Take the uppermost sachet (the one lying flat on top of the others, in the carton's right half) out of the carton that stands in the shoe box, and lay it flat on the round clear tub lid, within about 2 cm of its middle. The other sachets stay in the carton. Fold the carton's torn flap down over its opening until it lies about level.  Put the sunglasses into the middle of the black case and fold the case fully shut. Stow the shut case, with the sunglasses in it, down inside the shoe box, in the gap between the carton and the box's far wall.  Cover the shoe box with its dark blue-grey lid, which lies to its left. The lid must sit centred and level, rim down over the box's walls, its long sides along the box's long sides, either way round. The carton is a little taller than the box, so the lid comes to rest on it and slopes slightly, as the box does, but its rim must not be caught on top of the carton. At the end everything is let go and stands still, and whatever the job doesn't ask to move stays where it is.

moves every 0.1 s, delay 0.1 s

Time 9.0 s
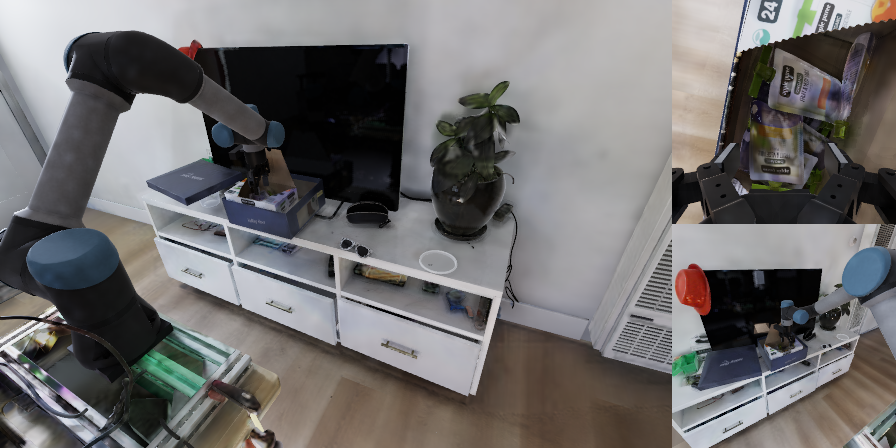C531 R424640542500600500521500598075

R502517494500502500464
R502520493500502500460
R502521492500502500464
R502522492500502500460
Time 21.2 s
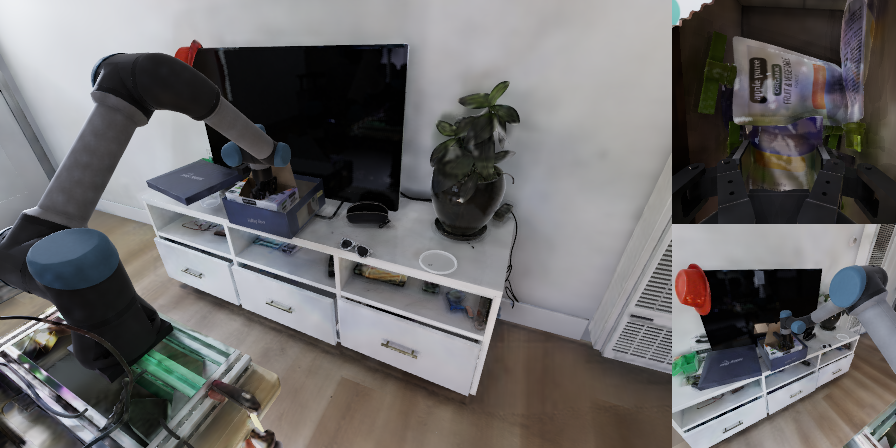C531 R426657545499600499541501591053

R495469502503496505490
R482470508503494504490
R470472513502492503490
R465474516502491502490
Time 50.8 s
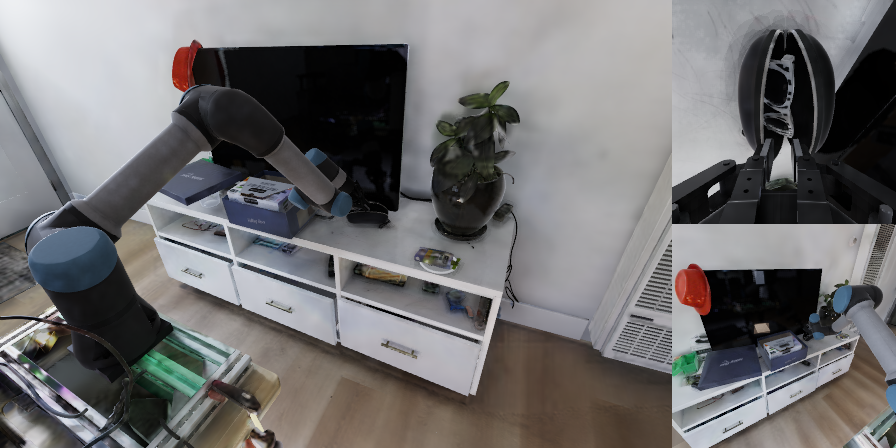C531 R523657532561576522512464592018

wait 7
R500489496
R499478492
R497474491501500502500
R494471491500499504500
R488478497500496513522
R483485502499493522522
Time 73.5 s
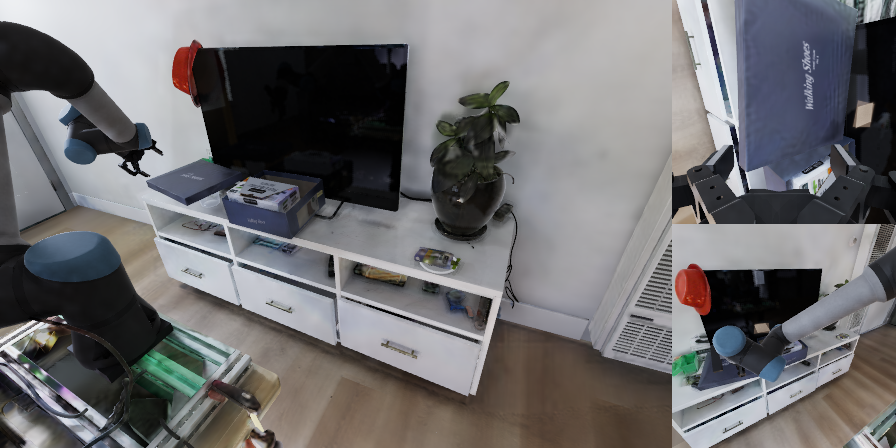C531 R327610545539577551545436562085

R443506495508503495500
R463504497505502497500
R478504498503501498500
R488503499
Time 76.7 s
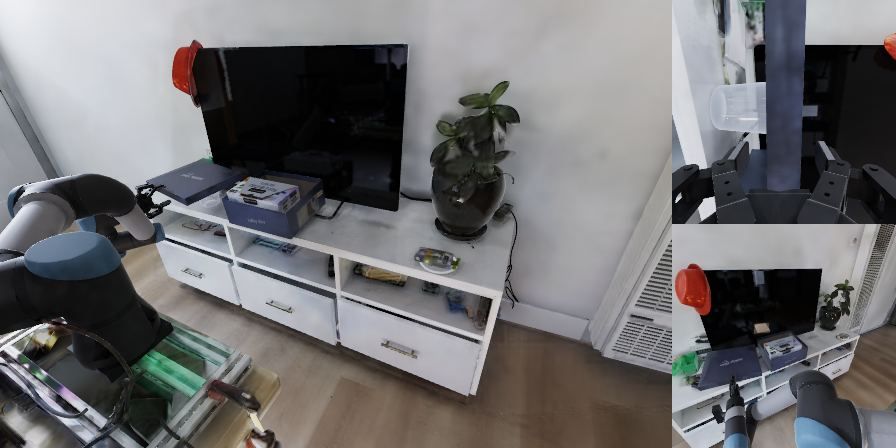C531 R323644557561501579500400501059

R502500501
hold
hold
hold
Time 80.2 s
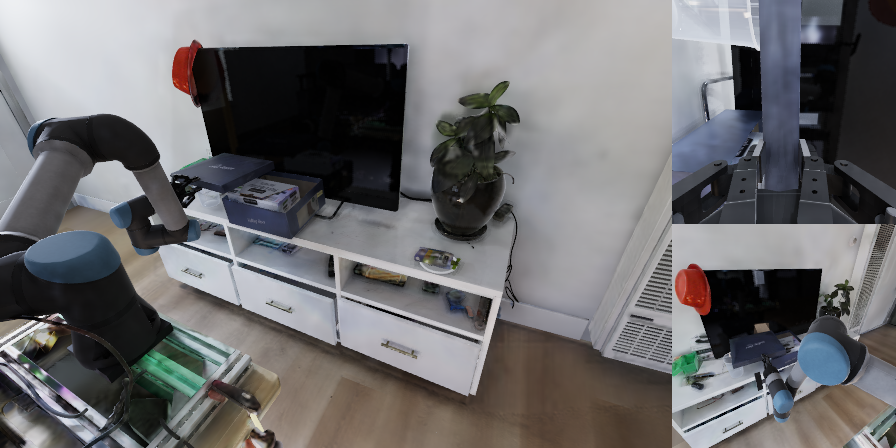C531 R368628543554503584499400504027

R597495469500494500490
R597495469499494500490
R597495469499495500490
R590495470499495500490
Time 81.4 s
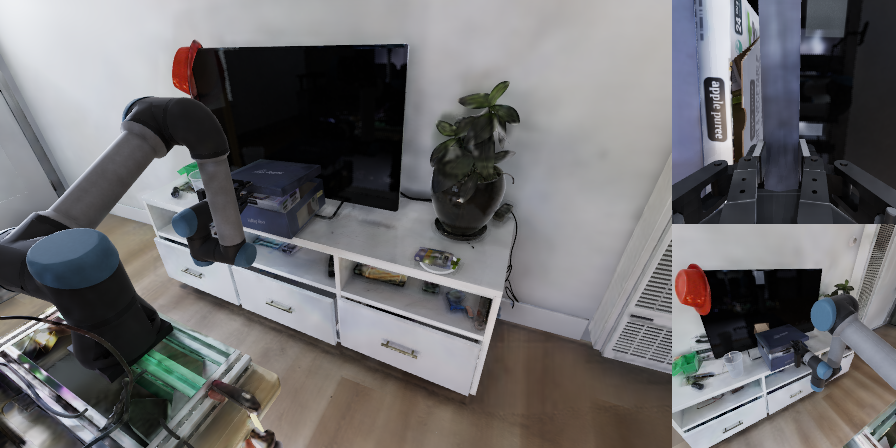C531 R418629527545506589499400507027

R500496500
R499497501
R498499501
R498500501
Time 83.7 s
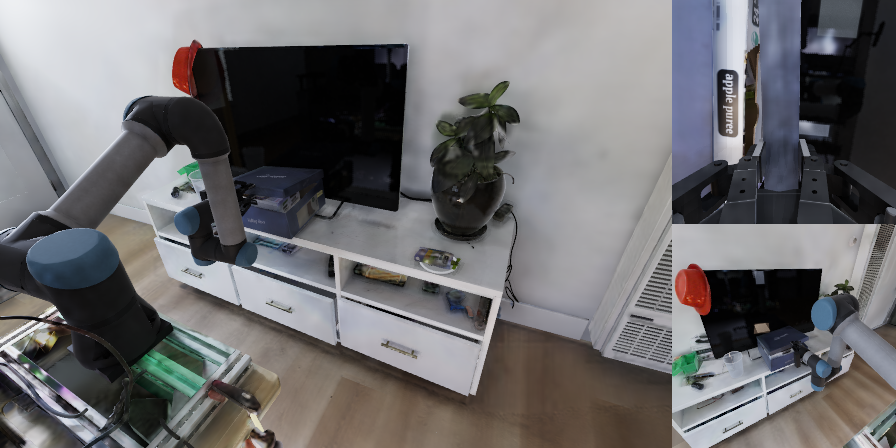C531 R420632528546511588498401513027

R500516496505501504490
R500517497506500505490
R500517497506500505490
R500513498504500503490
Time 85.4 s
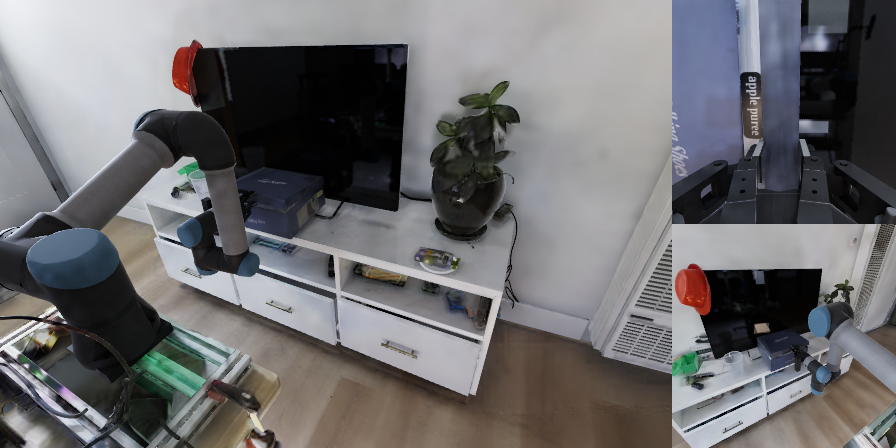C531 R419638527546507589504400506027

R500500500500500500509
R500500500500500500509
R500500500500500500508
hold
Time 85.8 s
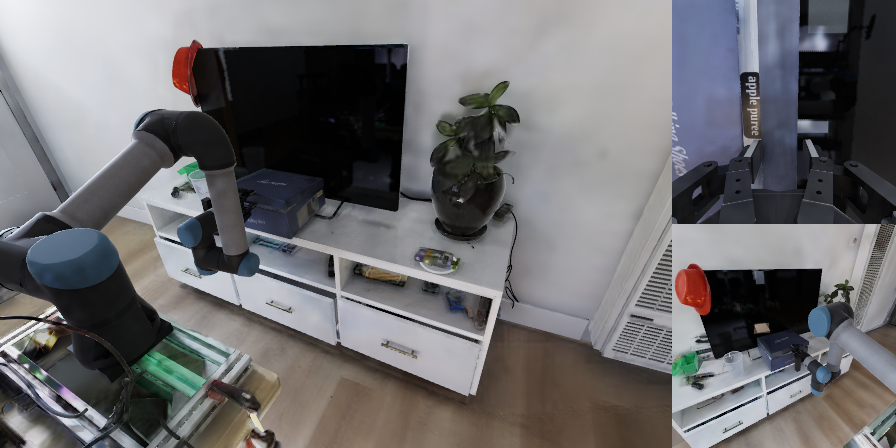C531 R419638527546507589504400506037

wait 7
R497499494
R493498488
R493499488495500503514
R493500490490500505514
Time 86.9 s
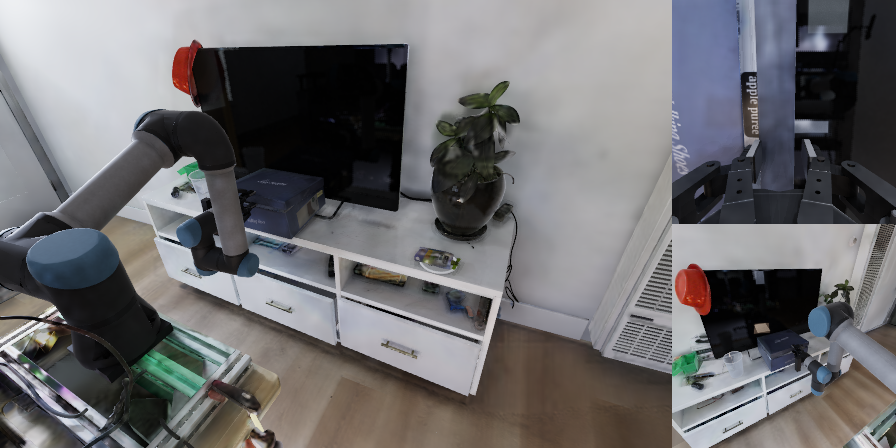C531 R419638526546507589504400506036

R497502499480500510531
R500504507472500514531
R502506511467499517538
R503507513465499518532
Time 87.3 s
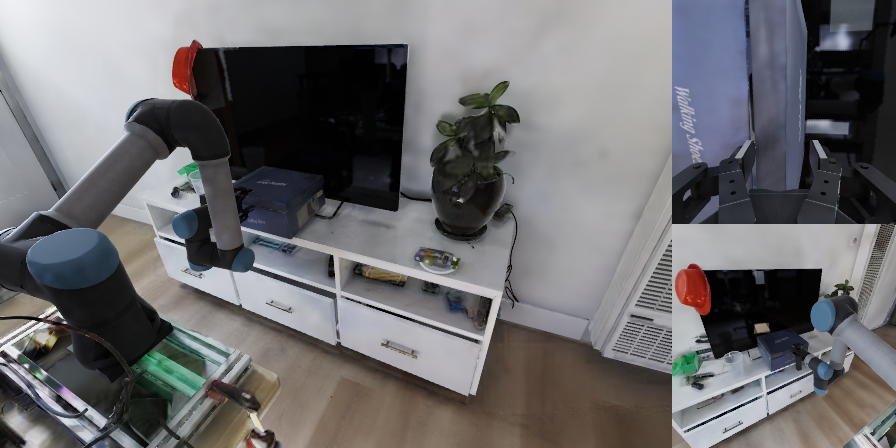C531 R418639525545523586511403520054

R502509511471499515527
R502511508477500512518
R501514505485500508511
R501518502491500505500
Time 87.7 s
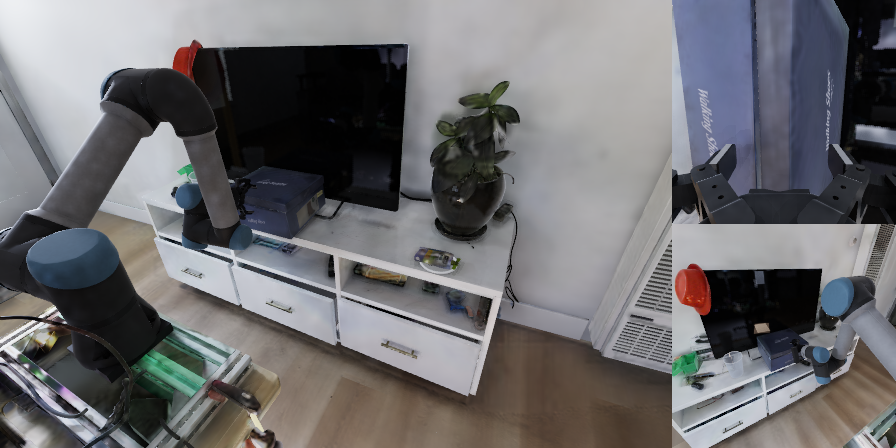C531 R419642528540549578522413544082

R500520501495500502500
R500520500
R500516500
R500512500
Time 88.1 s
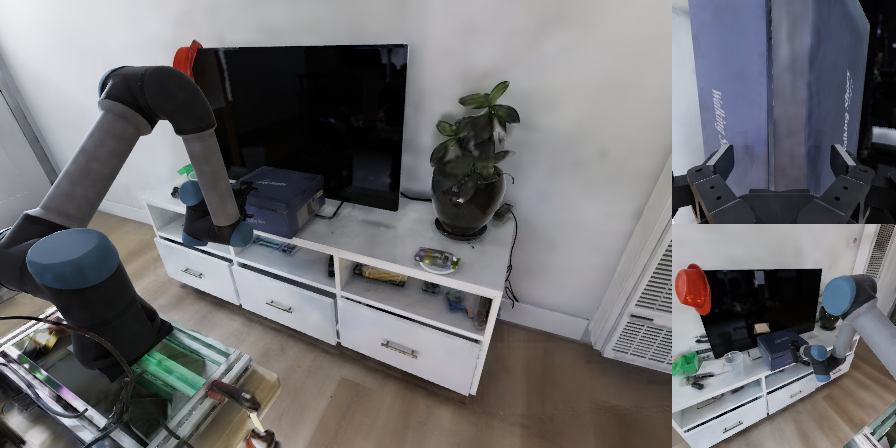C531 R419646529538555575525416549085

R500507500
R500504500
hold
hold
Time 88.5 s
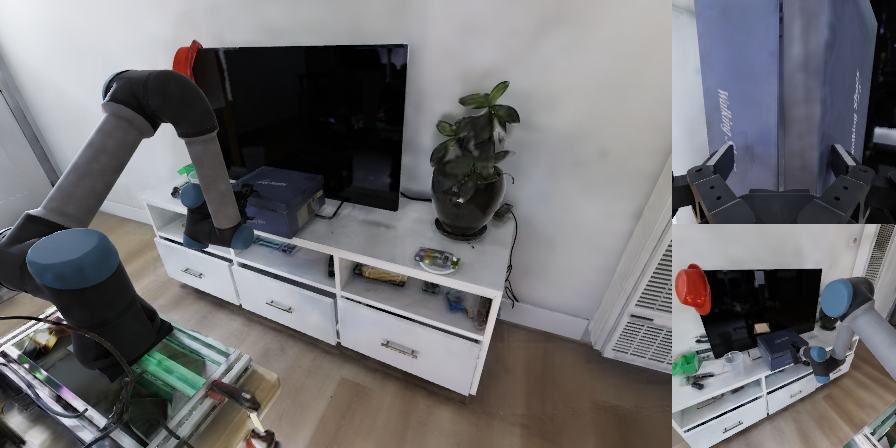C531 R419648529538555574525416549085

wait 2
R498489496
R496478493
R487470475
R478463459
R471462446
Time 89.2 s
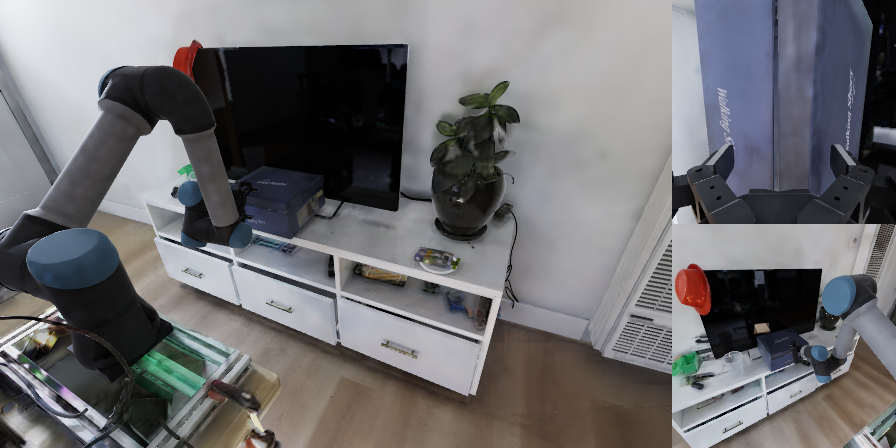C531 R418645526538555574525416549085

R467462438
R470468445
R474473453
R482481468
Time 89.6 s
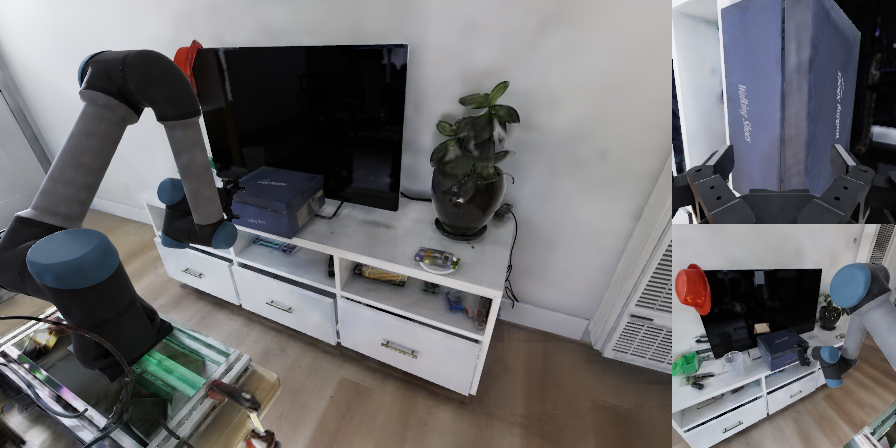C531 R412637513538555574525417549085

R489487480
R493491489
R496494495
R498495498
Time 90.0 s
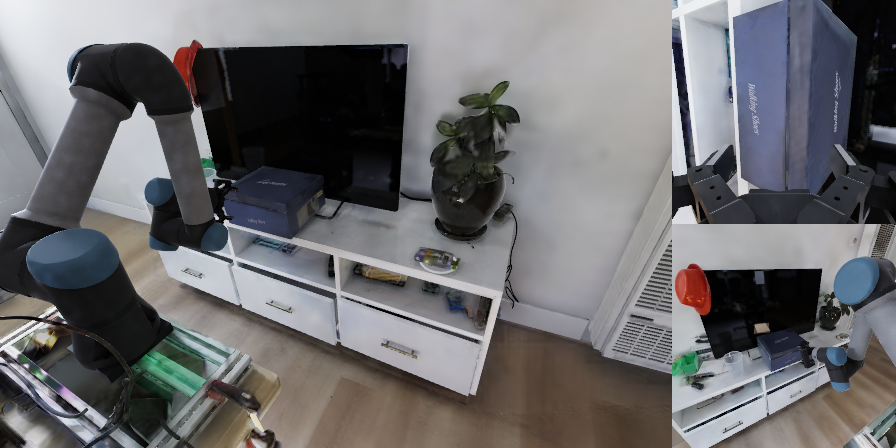C531 R408634507538555574525417549085

R499496499
R499496500
R499497500
hold
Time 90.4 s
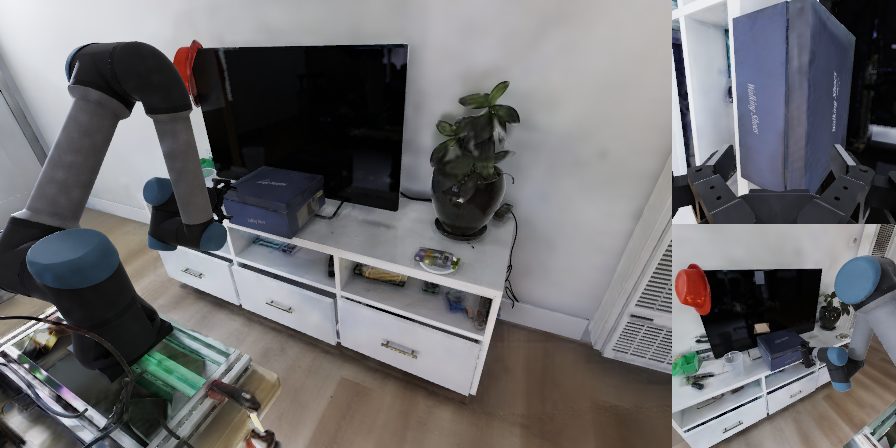C531 R408633506538555574525416549085

hold
hold
hold
hold
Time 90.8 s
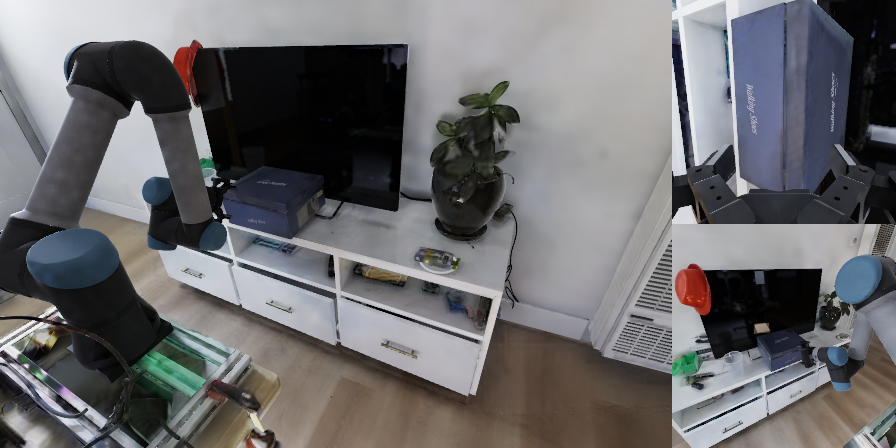C531 R408632506538555574525416549085

hold
hold
hold
hold
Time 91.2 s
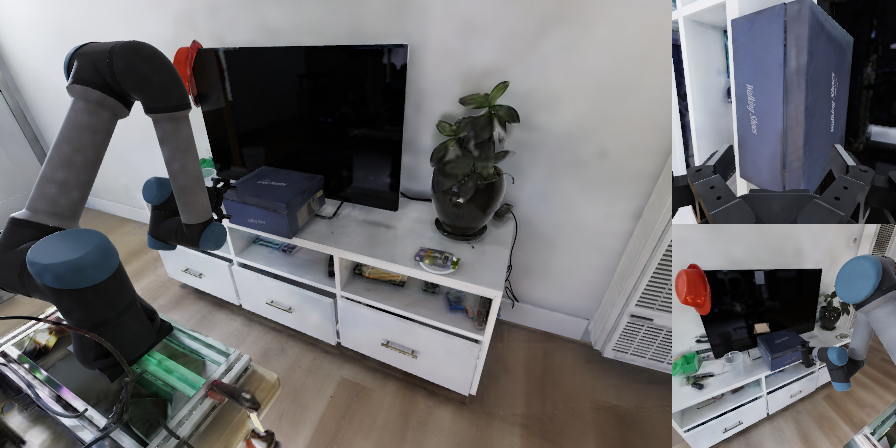C531 R408632506538555574525416549085

hold
hold
hold
hold
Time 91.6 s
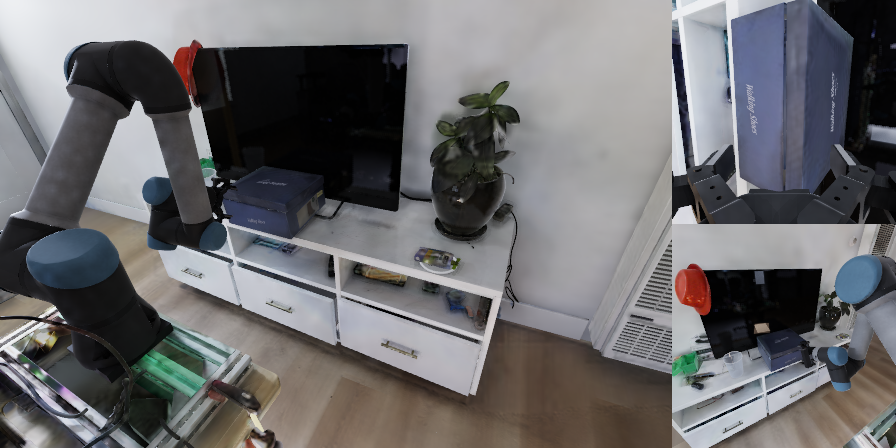C531 R408632507538555574525416549085

hold
hold
hold
hold
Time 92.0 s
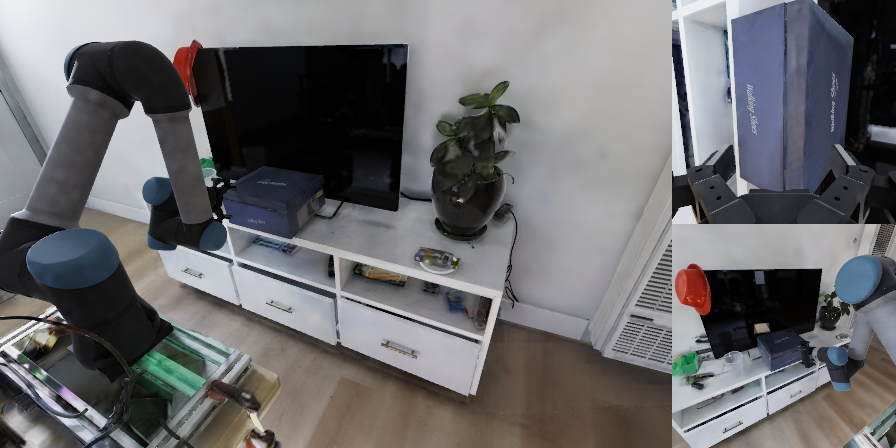C531 R408633507538555574525416549085

done
